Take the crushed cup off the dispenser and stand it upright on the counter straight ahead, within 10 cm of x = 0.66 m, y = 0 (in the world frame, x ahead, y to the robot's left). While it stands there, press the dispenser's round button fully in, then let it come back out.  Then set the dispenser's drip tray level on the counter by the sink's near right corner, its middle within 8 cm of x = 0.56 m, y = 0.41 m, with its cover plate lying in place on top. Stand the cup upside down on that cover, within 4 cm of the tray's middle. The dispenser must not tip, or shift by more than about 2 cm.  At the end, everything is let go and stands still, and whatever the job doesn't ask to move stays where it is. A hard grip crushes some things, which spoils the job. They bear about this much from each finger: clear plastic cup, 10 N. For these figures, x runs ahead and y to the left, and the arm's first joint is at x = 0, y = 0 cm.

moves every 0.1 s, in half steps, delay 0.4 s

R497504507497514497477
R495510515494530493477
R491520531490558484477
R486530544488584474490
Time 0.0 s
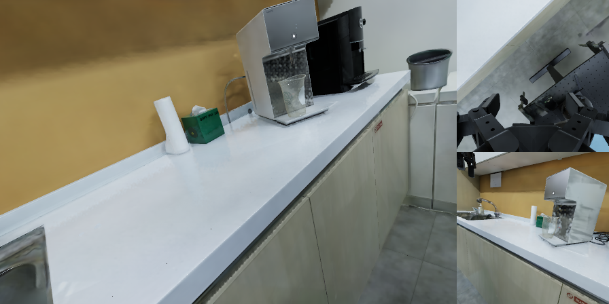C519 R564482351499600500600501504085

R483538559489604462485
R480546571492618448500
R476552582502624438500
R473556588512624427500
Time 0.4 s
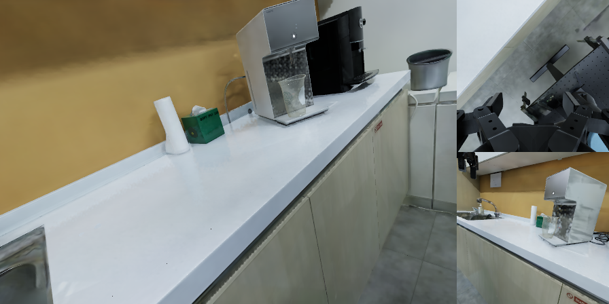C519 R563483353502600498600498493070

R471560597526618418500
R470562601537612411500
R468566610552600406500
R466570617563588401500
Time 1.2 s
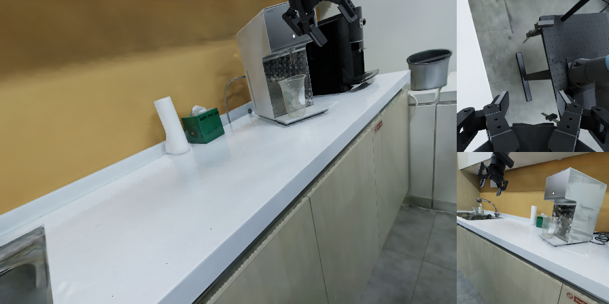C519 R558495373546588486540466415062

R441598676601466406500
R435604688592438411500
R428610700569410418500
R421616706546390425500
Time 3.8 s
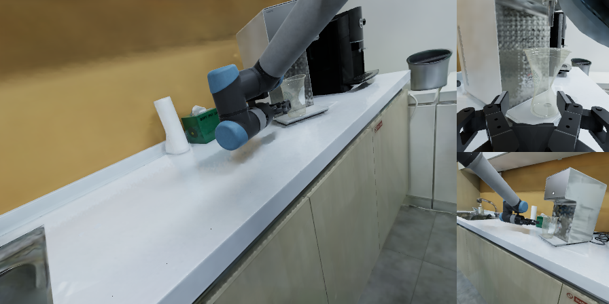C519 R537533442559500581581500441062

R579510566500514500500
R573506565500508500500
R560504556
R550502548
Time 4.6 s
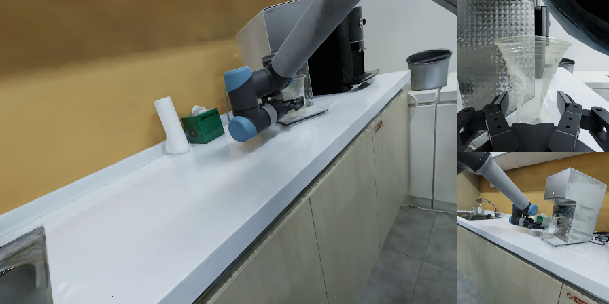C519 R554536454570500571571500430062

hold
hold
hold
hold
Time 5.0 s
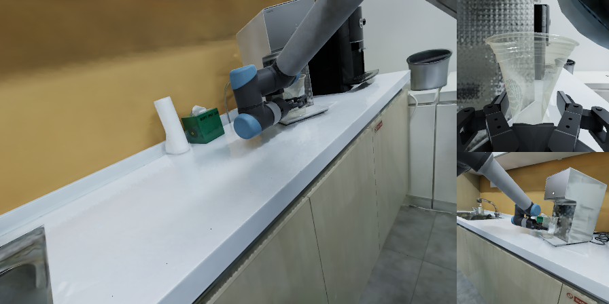C519 R557536458570500571571500430062

hold
R498500499500500500475
R498500499500500500475
R498500499500500500475
hold
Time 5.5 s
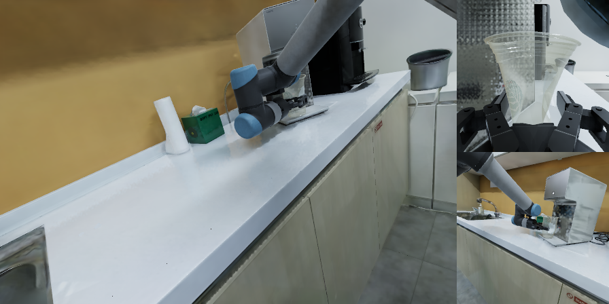C519 R557536458570500571571500430062

R498500499500500500483
hold
hold
hold
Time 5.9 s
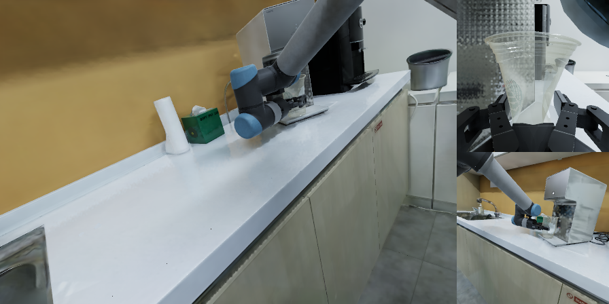C519 R557536458570500571571500430047

hold
hold
hold
hold
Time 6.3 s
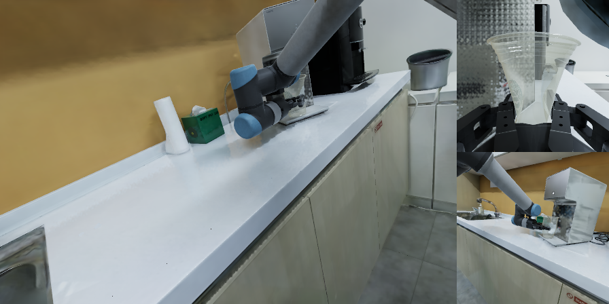C519 R557536458570500571571500430037

hold
R502488500
R502476500
R502464500
R500452500
R500456502
R500466502
R500476502
R500482500
R502486500
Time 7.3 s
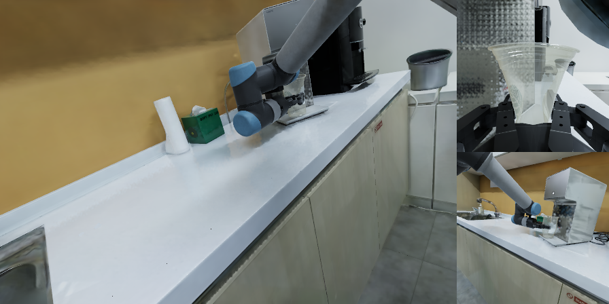C519 R557533458570500571571499430037

R502488500
R502490500
R502492500
hold
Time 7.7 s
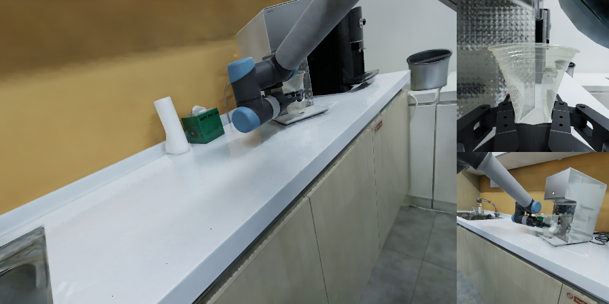C519 R557531458570500571571499430037

hold
hold
R500504500
R500504500
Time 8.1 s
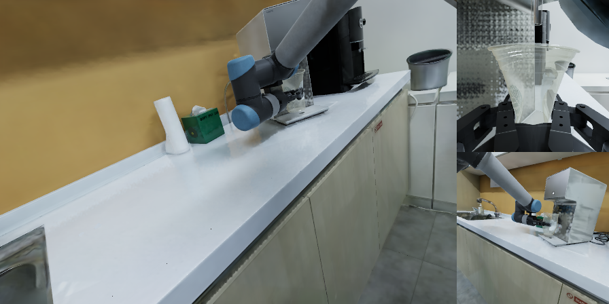C519 R557529458570500571571500430037

R500504500
R500504500
R500504500
R500504500
R500504500
R480504494500492500500
R458504487500486500500
R420502476500474500500
R387498467500464500500
R362496456500454500500
R348496449500448500500
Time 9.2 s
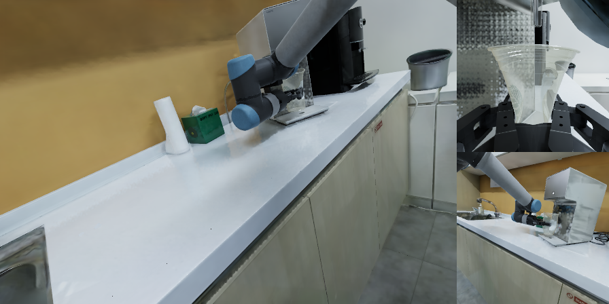C519 R557529458570500572572500430037

R344498438500442502500
R342500430500436502500
R346504421500430502500
R348506412502424501500
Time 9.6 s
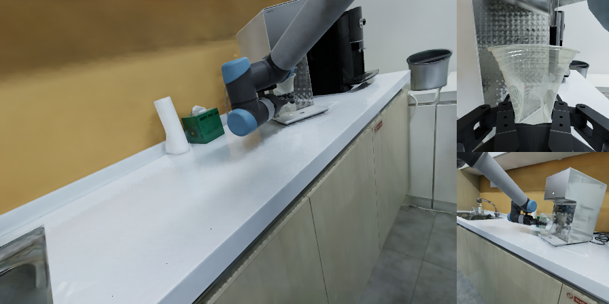C519 R545530454560500580580499440037

R350508406502420501500
R353510399502416501500
R356512394502416501500
R360512393500416502500
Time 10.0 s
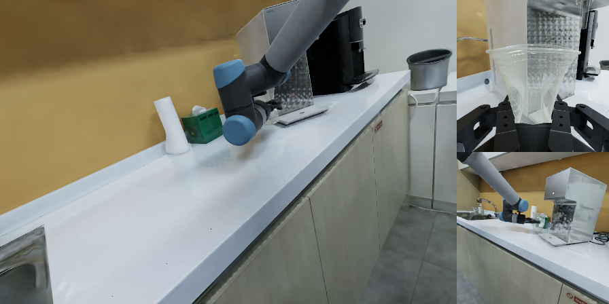C519 R527532447537501593593499463037

R376514402500424502500
R392516415500434500500
R419520435500450500500
R442526452502464501500
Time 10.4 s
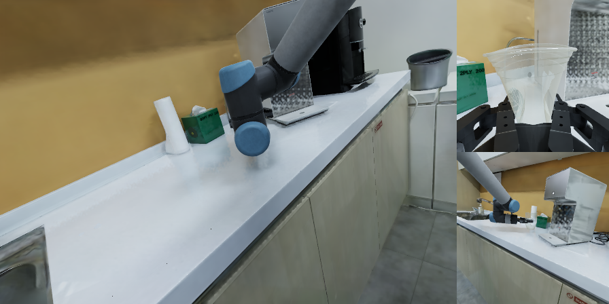C519 R510534436504501600600500496037

R462530468502478501500
R477532481502488501500
R487526489502494500500
R492518494
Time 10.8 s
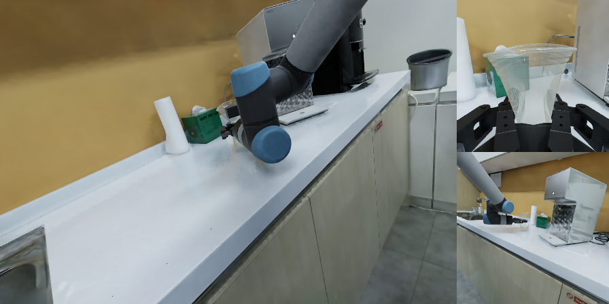C519 R497537426476501597597500524037

R495510495
R495504495
R495502497
R495500497
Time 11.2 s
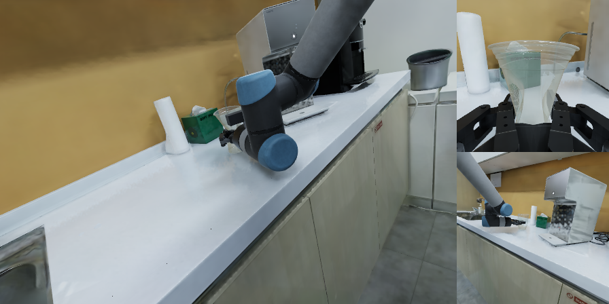C519 R494540423470500595595500530037

R498500499
hold
hold
hold
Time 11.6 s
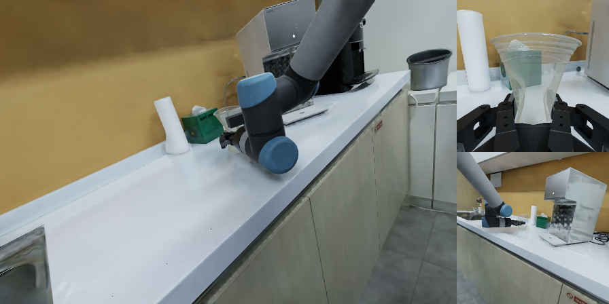C519 R493541423470500595595500530037

hold
R500500500498500500540
R500500500498500500540
R500500500500500500540
R500498500500500502540
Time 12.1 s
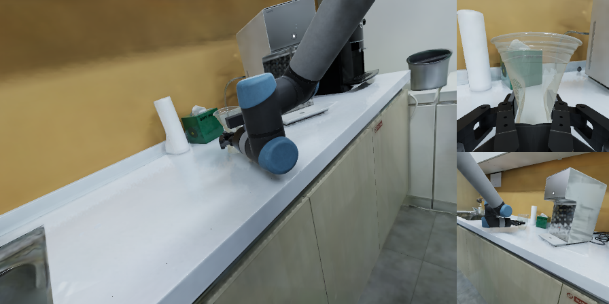C519 R493541423469500595595499531037

R506492480500500502540
R513490460500500502525
R525484424500500500510
R535480395500500500507
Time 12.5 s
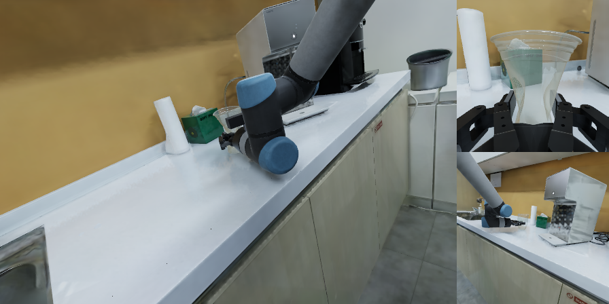C519 R493542423469501595595499531052

R551470383
R564462378500504500500
R589446413498508500500
R609434448496514499500
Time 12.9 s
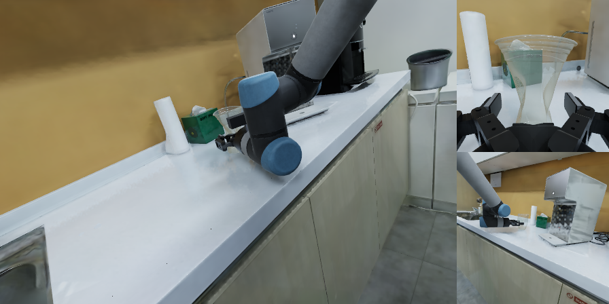C519 R494541419469501595595500531083

R634416493494520499500
R656402527491524498500
R672392552489528498500
R682388566489530498500
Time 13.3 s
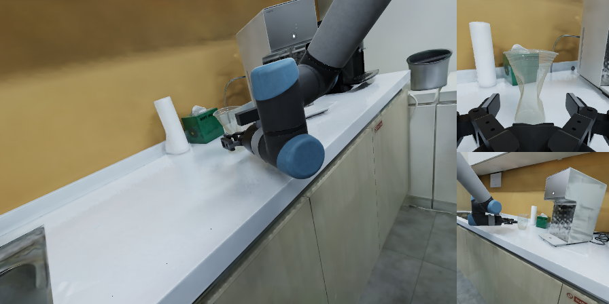C519 R501537405470501595595500530085

R686384574489530498500
R687384577489530498500
R686382582489530498500
R685380586488530501500
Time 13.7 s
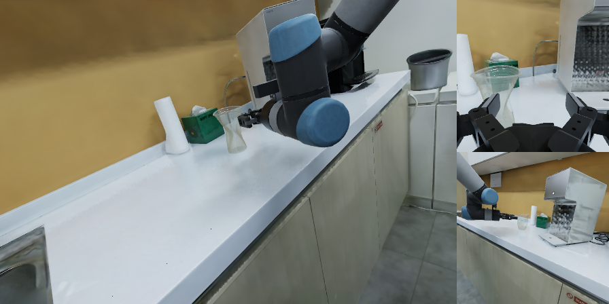C519 R518526407479504598598500521085

R685380588488532501500
R684378590488532501500
R672386587490530500500
R663392583490528500500
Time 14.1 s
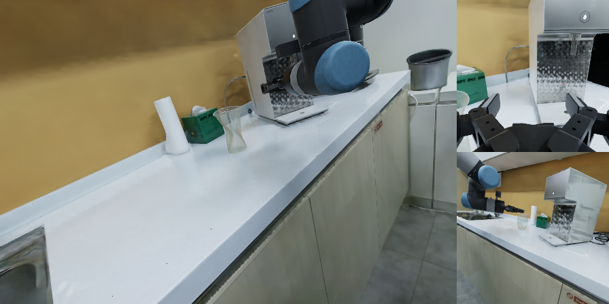C519 R540513416491509599600500509085

R635410569492522500500
R612426556494518499500
R577448537496512501500
R549466524498508500500
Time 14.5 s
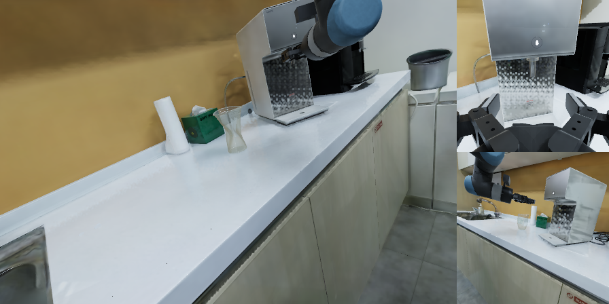C519 R561499427504515599600500496085

R527478512
R516488507
R509492504
R507494503
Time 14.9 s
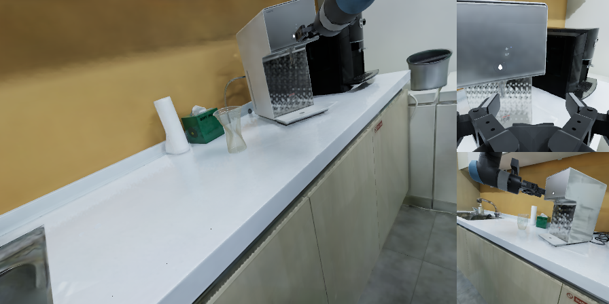C519 R575490434511518598599500489085

R504494501
R502496500
hold
hold
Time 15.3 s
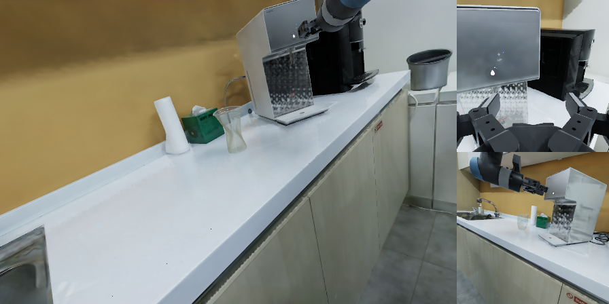C519 R577489435513518598599500487085

hold
hold
hold
R495502522
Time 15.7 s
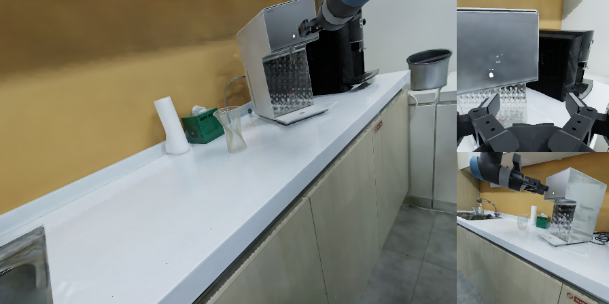C519 R577488436513518598599500487085

R488502544
R481502568
R477502587
R478502581
R481504568
R484504555
R486506544
R491506531
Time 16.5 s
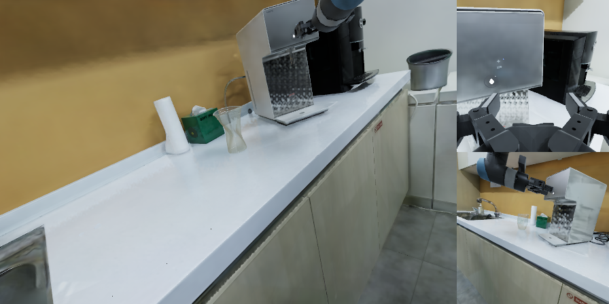C519 R576487442513518598599500487085

R492506520
R494506512
R496506507
R497506505
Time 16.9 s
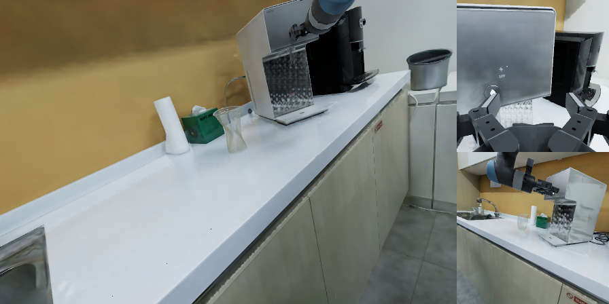C519 R574487450513517598599500487085

R497504503
R498504500
hold
hold
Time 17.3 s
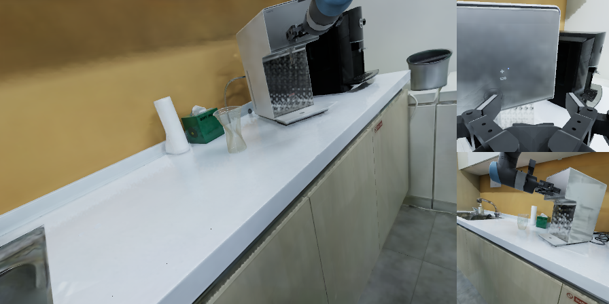C519 R574487451513517598599500487085

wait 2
R503500479
R509500459
R515504433500498500500
R521506413
R520528426494492501500
R517548443488488503500
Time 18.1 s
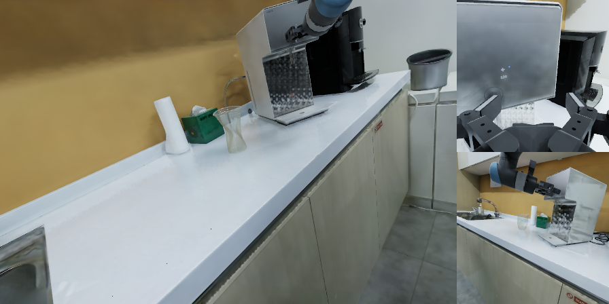C519 R574488451513518598599500487085

R512586481477482505500
R507618513468476505500
R503646540461470507500
R501666557455468509500
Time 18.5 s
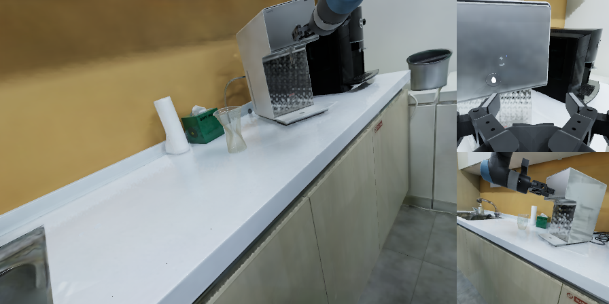C519 R575490443511519598599500488085

R499678566451466509500
R500684570451464509500
R500676570453466511500
R501668566455466511500
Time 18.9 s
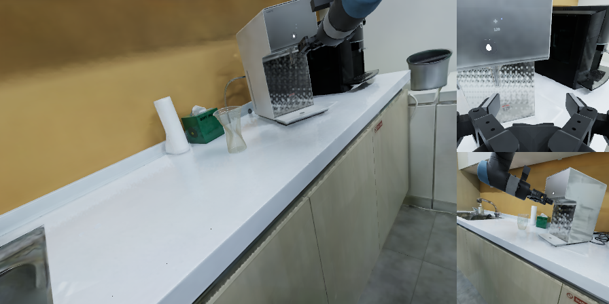C519 R576503443502531595600501498085

R501640557463472509500
R503614547469478507500
R503576532481486505500
R505546521488492503500
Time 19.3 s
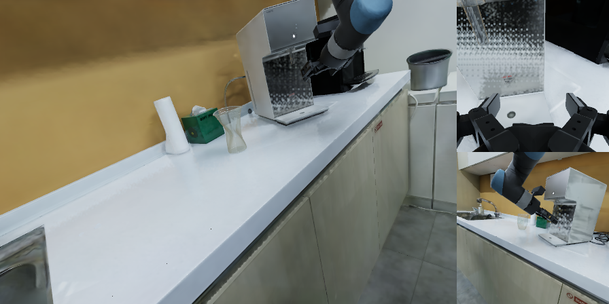C519 R575524451486549586599506512085

R505524513494496501500
R506512509
R505504505
R505502505
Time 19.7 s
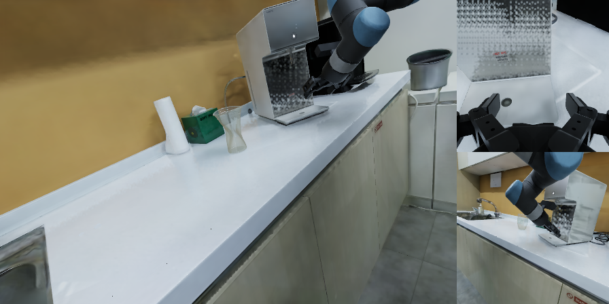C519 R574539456476560577597512521085

R505500503
R505498503
hold
hold
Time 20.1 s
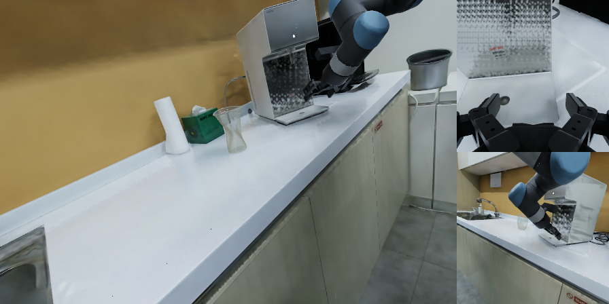C519 R574542457475561575597513522085

hold
hold
hold
R493506516
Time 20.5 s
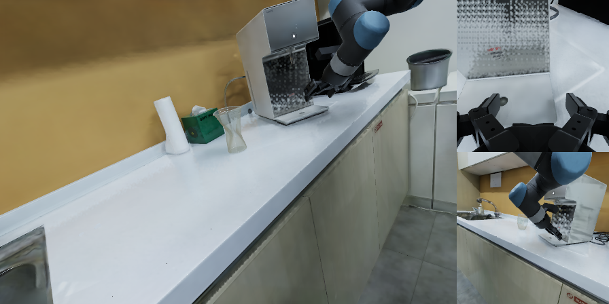C519 R575542458475561575597512522085

R491514531
R488522544
R486528553
R484532547500498500500
R485536541
R488538529
R490540519
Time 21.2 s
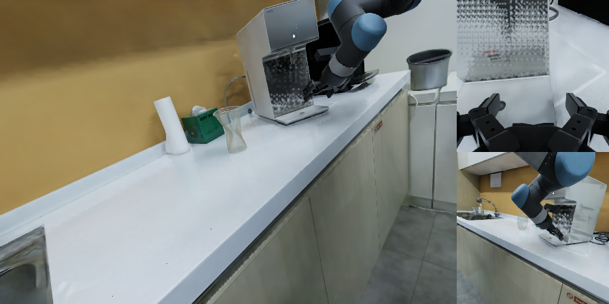C519 R575543461475561575597512522085

R492540510
R493540506
R494532501
R496524499
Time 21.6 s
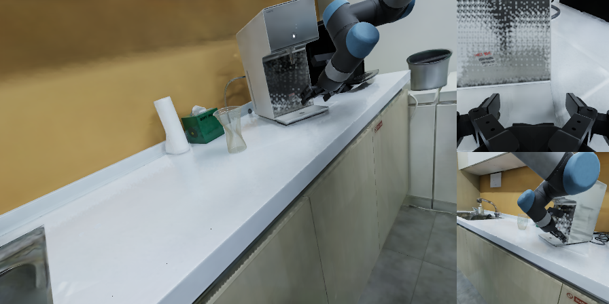C519 R574546466475561575597512522085

R496516499
R495510497
R495508497
R495508497
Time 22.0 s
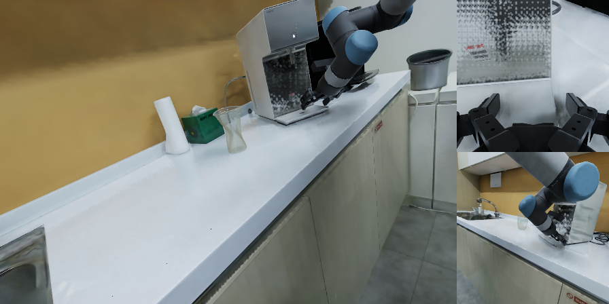C519 R573550467475561575597512522085

R495508497
R495508495
R497508497
R497506497
R499506496
R499506496
R499506496
R499504496
R499504496
R500504498
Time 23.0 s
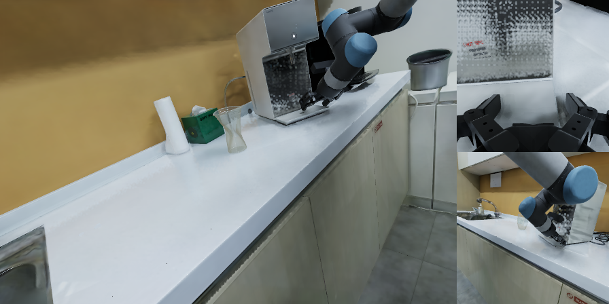C519 R573552467474561575597512523085

R500504498
R500504498
R500504498
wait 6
R485502489498496500500
R469500481498490500500
R448500469498482500500
R429500459500472500500
R417498452500464500500
R410496447500456500500
R409494443500452500500
